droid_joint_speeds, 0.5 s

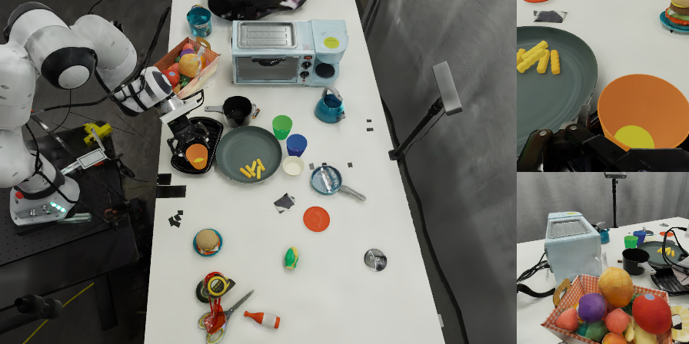R joints 6 34 15 -128 -80 110 -18, 490 -23 66, 22 -83 -51, -97 -25 0, 88. Camera 447 -711 1207, 17 42 -89, 93 -36 1

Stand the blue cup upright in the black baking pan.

[-0.06, -0.23, 0.06, 0.06, 0.32, -0.02, -0.16, 0.00]
